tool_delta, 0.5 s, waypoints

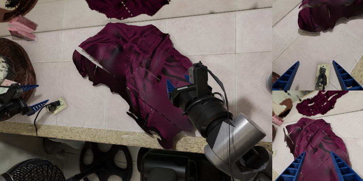R -109 696 94, -51 60 61, 85 47 25, 59. L -686 721 65, 44 80 40, 63 4 -77, 78. Camera 866, -34 94 9, 94 34 0

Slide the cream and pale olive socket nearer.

R500500500500500500499 L401517516487491513499
